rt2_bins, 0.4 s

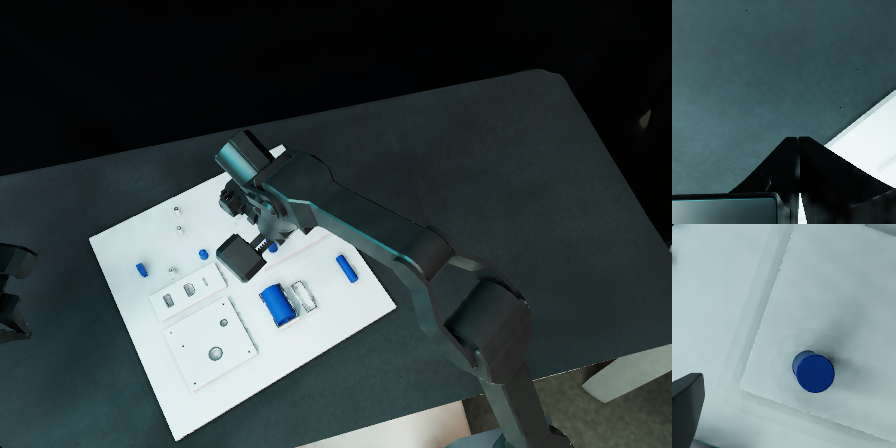R 414 24 82, 29 20 -94, 59 -81 1, 77. L 321 370 129, -6 -21 -98, 89 -46 4, 0. Camera 20 -1 807, 47 -10 -88, -23 -97 -2

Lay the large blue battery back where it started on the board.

0 109 130 123 113 135 191 28 128 128 128 128 128 128 255
